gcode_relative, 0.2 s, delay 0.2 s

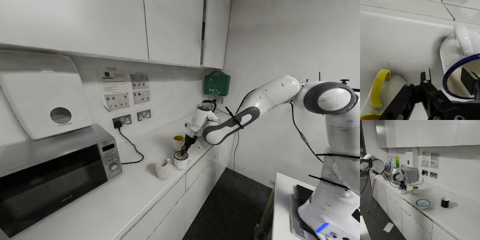R 685 194 73, 33 7 -94, -20 98 0, 50. Camera 300 699 551, 60 -72 -36, -77 -64 0

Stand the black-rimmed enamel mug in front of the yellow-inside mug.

G91 G1 X0.0 Y0.0 Z0.0 A0.0 B0.0 C0.0 S49.8
